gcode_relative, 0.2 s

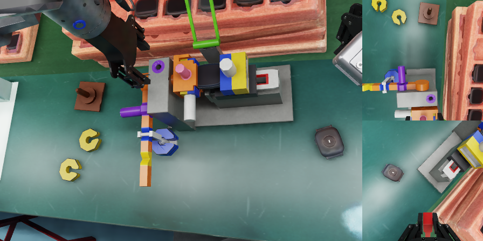R 376 -245 147, -10 45 -89, 67 69 27, 16. L 346 49 233, 0 0 -100, 100 7 0, 49. Camera 149 -197 696, 21 34 -92, 8 -94 -34

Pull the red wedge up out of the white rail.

T1 G91 G1 X0.5 Y-8.8 Z-42.6 A-13.1 B-9.3 C10.2 S0.0
T2 G91 G1 X0.0 Y0.0 Z0.0 A0.0 B0.0 C0.0 S49.4
